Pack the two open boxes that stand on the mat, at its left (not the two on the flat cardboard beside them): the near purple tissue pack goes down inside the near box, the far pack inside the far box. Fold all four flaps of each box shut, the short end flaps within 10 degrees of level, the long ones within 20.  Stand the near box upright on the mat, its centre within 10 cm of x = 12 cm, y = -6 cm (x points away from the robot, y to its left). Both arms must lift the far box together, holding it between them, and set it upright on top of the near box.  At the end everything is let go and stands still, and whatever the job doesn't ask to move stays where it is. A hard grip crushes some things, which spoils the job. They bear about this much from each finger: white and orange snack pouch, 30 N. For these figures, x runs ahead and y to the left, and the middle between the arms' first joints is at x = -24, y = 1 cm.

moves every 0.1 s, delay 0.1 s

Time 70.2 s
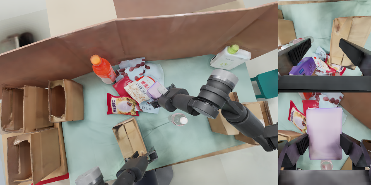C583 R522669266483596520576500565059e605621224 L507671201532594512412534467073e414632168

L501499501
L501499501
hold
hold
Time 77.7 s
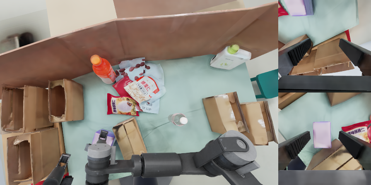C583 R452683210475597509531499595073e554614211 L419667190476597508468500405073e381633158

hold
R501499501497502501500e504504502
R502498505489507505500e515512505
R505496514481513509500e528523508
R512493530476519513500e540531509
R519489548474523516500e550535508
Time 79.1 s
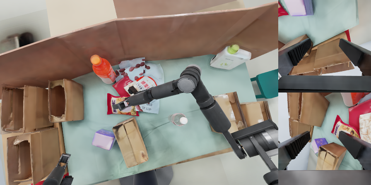C583 R475671254430570485559568542073e591636214 L419667190476597508468500405073e382633158

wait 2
L509505505e508502502
L532517518499499498500e527509507
L558530530499499497500e550515510
L572540533e566518508
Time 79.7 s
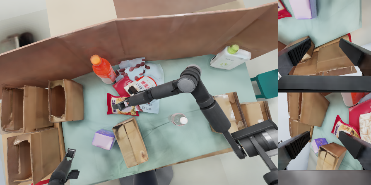C583 R475671254430570485559568542073e591636214 L430673198477597508471501404073e392636159

L573543527499501501500e570517504
L562538519499502502500e562513500
L542524509e541507498
L520509500e518502499
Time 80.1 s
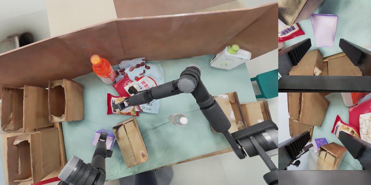C583 R475671254430570485559568542073e591636214 L455688207476597508469501405073e413641161

L505501499
hold
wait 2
L498506499500499501500
L497511498
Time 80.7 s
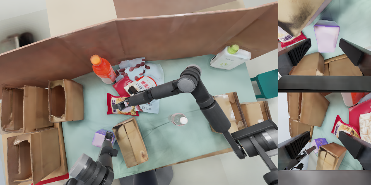C583 R475671254430570485559568542073e591636214 L456689207476597508469500405073e416642160

L496513496500499500500
L495513496
L495513498
L496513500
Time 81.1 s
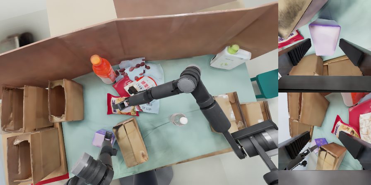C583 R475671254430570485559568542073e591636214 L454694206476597508470500405073e414645158

L497512500
L497511500
L497509500
L498504499500499500494
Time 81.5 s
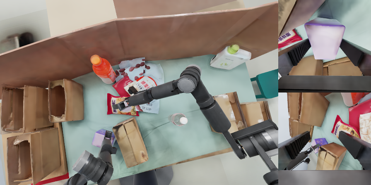C583 R475671254430570485559568542073e591636214 L453699206476597508470501405073e413646156

L499501499500499500494
L500500500500500500488e498497503
L500500500500500500488e498497503
L499500501500500501488
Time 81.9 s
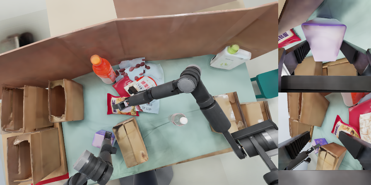C583 R475671254430570485559568542073e591636214 L453699205476597508470500404061e413647156

L500500500500500500488
L500500500500500500488
L500501500500500500494
L500500500500500500494
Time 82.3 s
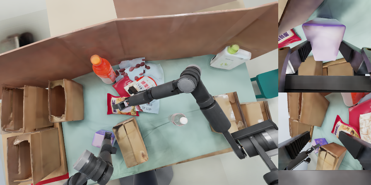C583 R475671254430570485559568542073e591636214 L453699206476597508470500404059e412646156

L500498500500500500494
L500496501500500500504
L499492500
L499487500
L499486500
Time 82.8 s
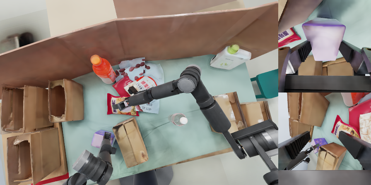C583 R475671254430570485559568542073e591636214 L452697205475597507471500404059e412645157

L499486500
L498485500
L499491501
L500498501
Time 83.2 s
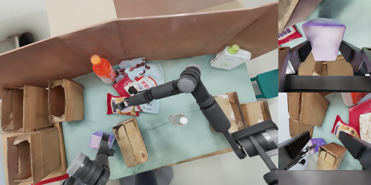C583 R475671254430570485559568542073e591636214 L452692205475597507471500404059e412644159

hold
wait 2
L496497505e498496503
L486488519497502498500e490487510
L473476536495505495500e481474519
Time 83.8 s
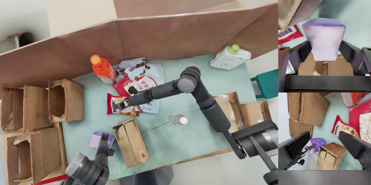C583 R475671254430570485559568542073e591636214 L450690208477597506468498405059e409639162

L463462549495505492500e473462524
L458448556497506489500e469453526
L459436558500507485500e467447524
L462429553502507484500e469446520
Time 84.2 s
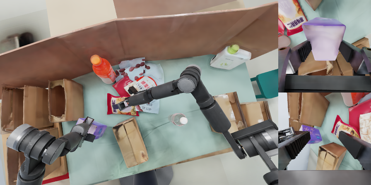C583 R475671254430570485559568542073e591636214 L435670230494600501456499410059e400624170

L468430545504507485500e474450515
L477441534506506487500e479460509
L485462520504503492500e486476504
L493483508502500497500e495489502
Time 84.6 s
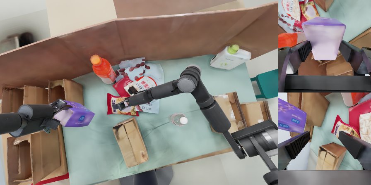C583 R475671254430570485559568542073e591636214 L425647244513599507449512415059e391608175

L498496502
hold
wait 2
L500500501500501500500e500500500
L497500503501504499500e498500499
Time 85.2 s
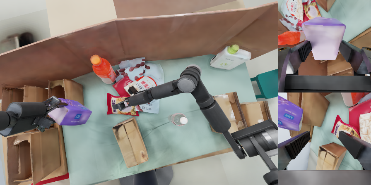C583 R475671254430570485559568542073e591636214 L424646245514599507449513415059e389606175

L494500506502507499500e496500499
L491500509503509499500e494499498
L488501511504511498500e492499498
L484500513505513498500e491499497
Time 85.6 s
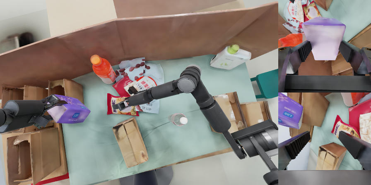C583 R475671254430570485559568542073e591636214 L422646249517598510437519425059e388605175

L481500514506514498500e490498497
L480500515507515498500e490498496
L478500516507516498500e490498496
L477500516508516499500e489497496
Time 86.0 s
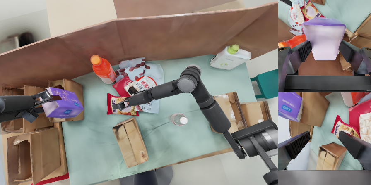C583 R475671254430570485559568542073e591636214 L413646255523596515421527445059e384605173

L476499515509516500500e488498495
L475500514509515500500e489498496
L475500514509514500500e490498496
L477500512508513501500e491497496
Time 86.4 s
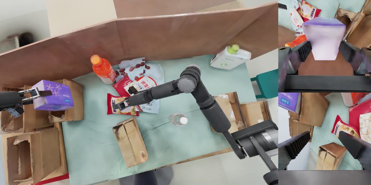C583 R475671254430570485559568542073e591636214 L404646262528593522411534470059e379604172

L478500510507512501500e491497497
L481500509507510501500e493498497
L484500507506508501500e494499497
L488500505504506501500e495498498
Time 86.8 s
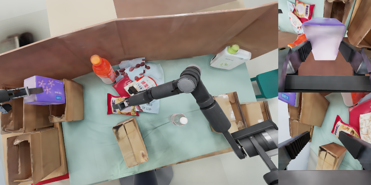C583 R475671254430570485559568542073e591636214 L396646266530591528407534489059e376603171

L493500503502503501500e497498499
L497500501e499499500
hold
hold
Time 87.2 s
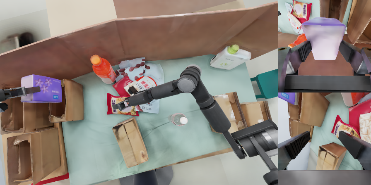C583 R475671254430570485559568542073e591636214 L394646267530591528406534492059e375603170

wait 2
L499506500
L499512501
L499514501500500502500
L499515500
L499515500499500501500
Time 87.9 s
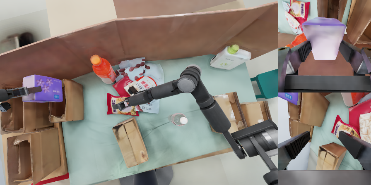C583 R475671254430570485559568542073e591636214 L393650268529591529406532493059e375605170

L499510500
L497509500499500509500
L493511499499500517500
L497507499499501511500
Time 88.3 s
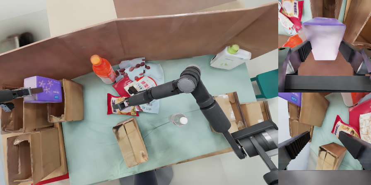C583 R475671254430570485559568542073e591636214 L390655268516595528402520491059e377606170

L500508499499501510500
L500512499499500516500
L502508500499501511500
L504504500499501504500
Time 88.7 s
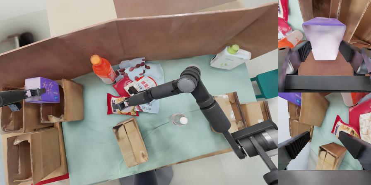C583 R475671254430570485559568542073e591636214 L391659267501596527400503492059e379608171

L502503500500500504500
L508502500
L513501500
L515501500
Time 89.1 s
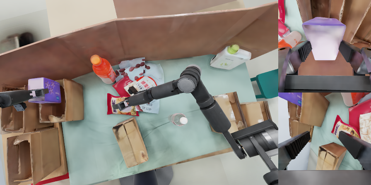C583 R475671254430570485559568542073e591636214 L393659267497596527400500491059e382608172

L515501500
L515501500
L515501501
L515501501
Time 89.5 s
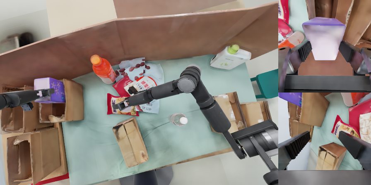C583 R475671254430570485559568542073e591636214 L399660268497596527400500491059e384609173

L514500500
L514500500
L515501501
L515501500
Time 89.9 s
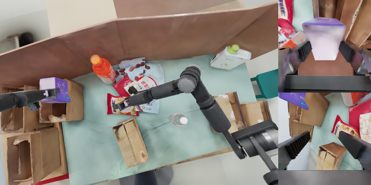C583 R475671254430570485559568542073e591636214 L404660268497596527400500491059e387609173

L510501500
L498502499
L490504497
L486505497
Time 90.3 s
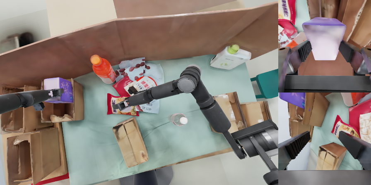C583 R475671254430570485559568542073e591636214 L405661267497596526400499492059e387610173

L486505497
L486504497
L490503498
L495507498
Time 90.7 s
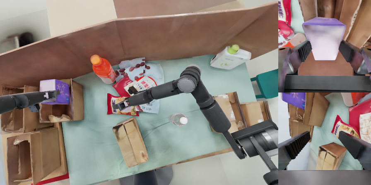C583 R475671254430570485559568542073e591636214 L401662266497597526400499492059e385612172

L498512497
L498515497
L498511498
L500502494
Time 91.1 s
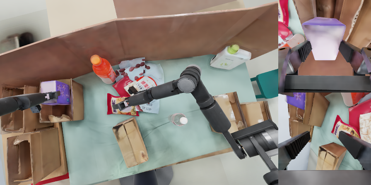C583 R475671254430570485559568542073e591636214 L400667265497596527400500492059e384614170

L501495491
L501497489
L501500487
L502501486
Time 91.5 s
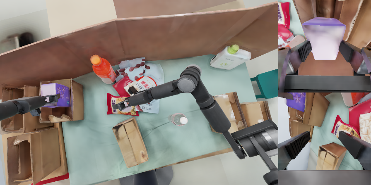C583 R475671254430570485559568542073e591636214 L401666261497596526400499492059e382616168

L501501490
L500507496
L500513499
L500515498
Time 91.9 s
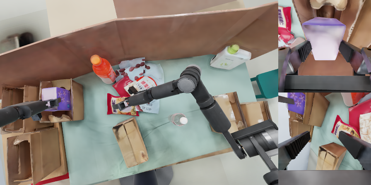C583 R475671254430570485559568542073e591636214 L401668258498596526400500492059e380620166

L500515498
L500515499
L501515499
L500515499
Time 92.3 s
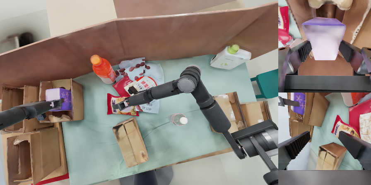C583 R475671254430570485559568542073e591636214 L401674258498596527400500492059e381623165

L500514499
L500514499
L500514499
L500515499
